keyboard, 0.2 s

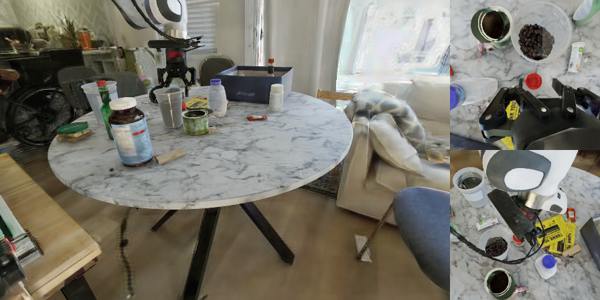R -187 202 825, -4 95 -31, -99 0 13, 70. Camera 284, -2 47 88, 100 4 0

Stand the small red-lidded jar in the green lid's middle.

> x1
